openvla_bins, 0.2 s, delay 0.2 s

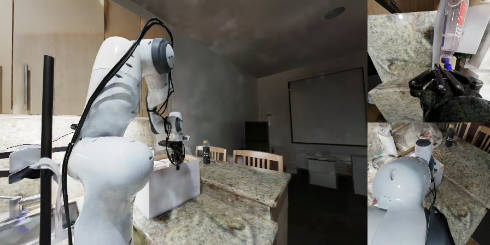R -40 284 829, 4 100 -3, -63 5 77, 4. Camera 502, -4 -100 3

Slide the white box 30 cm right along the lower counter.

133 128 123 128 128 128 0
